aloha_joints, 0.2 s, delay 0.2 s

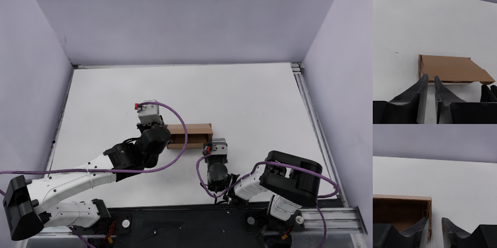R joints 66 93 19 72 68 -3, 265 -104 124, 100 -5 -1, -5 -100 7, 19. L joints -59 67 52 -16 -48 -38, 268 81 232, 93 -10 -34, -3 -97 23, 8. Camera -176 -4 969, 52 0 -85, -2 -100 -1
[-1.032, 1.173, 0.912, -0.282, -0.846, -0.671, 0.09, 1.145, 1.630, 0.331, 1.264, 1.194, -0.044, 0.21]

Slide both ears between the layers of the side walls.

[-0.745, 1.454, 1.247, -0.568, -0.281, -0.718, 0.00, 1.127, 1.624, 0.359, 1.248, 1.151, -0.029, 0.10]
